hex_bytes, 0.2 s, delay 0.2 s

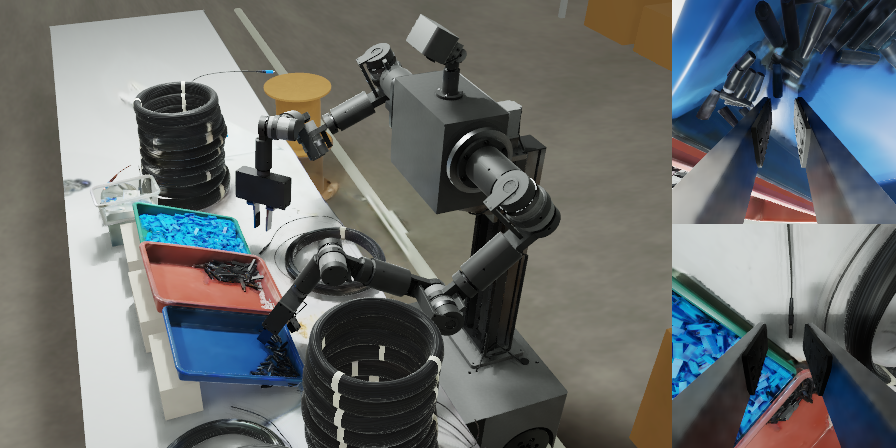R -211 1192 1740, -6 99 -11, 90 1 -43, 29. L -171 1231 1317, -53 85 -2, -30 -21 -93, 18. Camera 1274, 0 56 83, 100 0 0

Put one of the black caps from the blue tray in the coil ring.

800800800800800800A747F780D811800800800CBE
